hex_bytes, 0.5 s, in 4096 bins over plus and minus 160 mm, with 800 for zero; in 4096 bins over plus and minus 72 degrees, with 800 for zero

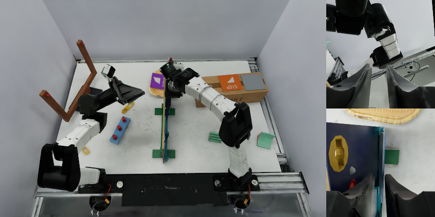R 19 801 551, -12 85 52, 99 15 -2, 13. L -102 609 437, 90 -27 34, -15 -93 -34, 23. Camera 959, -2 86 51, 100 2 0

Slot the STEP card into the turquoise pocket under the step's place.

983A7173E84885E7767FF800800800800800800BBD
